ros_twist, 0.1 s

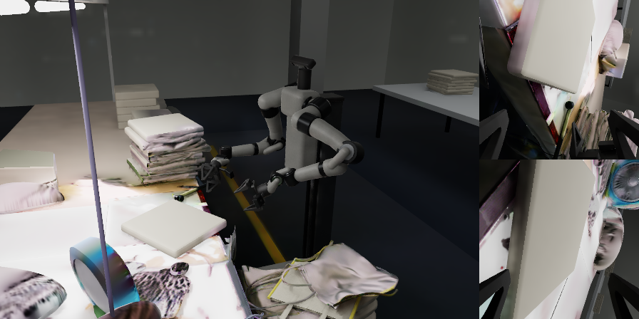R 432 -100 139, 60 64 -47, 33 34 88, 89. L 341 132 143, 80 -39 -46, 42 -20 89, 90. Camera 938 1686 942, -33 -88 -34, -93 35 0

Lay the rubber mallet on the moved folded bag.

right_twist: {linear: {x: 0.073, y: -0.080, z: 0.003}, angular: {x: -0.03, y: 0.09, z: -0.40}}
right_gripper: {position: 0.090}
left_twist: {linear: {x: 0.000, y: 0.000, z: 0.000}, angular: {x: 0.00, y: 0.00, z: 0.00}}
left_gripper: {position: 0.090}
